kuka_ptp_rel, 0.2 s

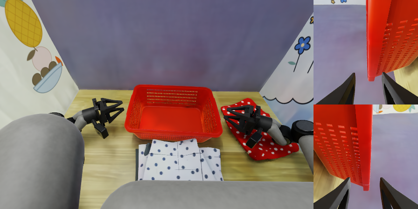R joints 9 38 16 -96 -73 -78 19, 455 -212 103, 42 91 -4, 2 3 100, 40. L joints 3 26 21 -90 -83 -85 19, 484 207 111, 43 -90 0, 0 0 -100, 36. Torso joints 554. Base. Camera 63 58 552, 70 1 -71, 1 -100 0

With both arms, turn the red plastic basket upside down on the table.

R: PTP_REL {A1 -0.86, A2 -5.94, A3 3.51, A4 1.77, A5 -1.24, A6 -4.11, A7 -1.47}
R: GRIP(40.3)
L: PTP_REL {A1 -0.29, A2 -1.73, A3 1.26, A4 0.29, A5 -1.08, A6 -0.93, A7 0.05}
SET_torso({t1 -3.8})
